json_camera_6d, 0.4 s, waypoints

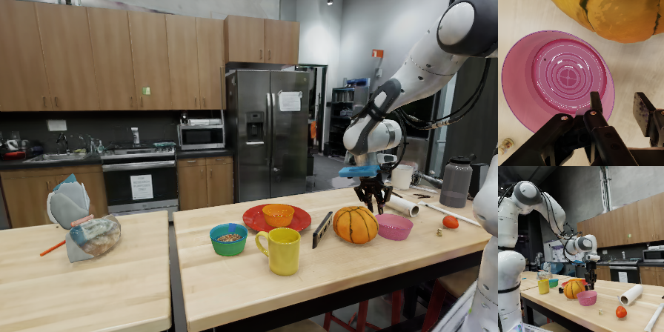R 458 161 931, 17 99 3, -54 6 84, 34. Camera 451, -1 -97 -24
{"arm": {"position": [0.458, 0.161, 0.931], "rotation": [-0.824, 0.156, -0.545, -0.542, 0.064, 0.838], "gripper": 0.034}}

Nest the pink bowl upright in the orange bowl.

{"arm": {"position": [0.461, 0.181, 0.929], "rotation": [-0.823, 0.151, -0.548, -0.544, 0.067, 0.836], "gripper": 0.034}}
